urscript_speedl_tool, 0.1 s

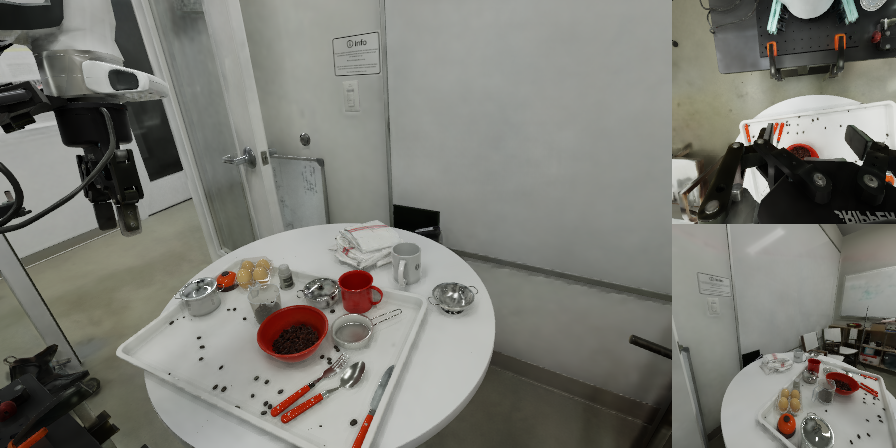R -313 182 413, -3 97 -24, -78 13 61, 85. Camera 610, -5 44 90, 99 11 0

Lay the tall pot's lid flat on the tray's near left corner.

speedl(in_tool([-0.076, 0.081, 0.025, -0.03, -0.05, -0.07]), a=5)
rq_move(0)
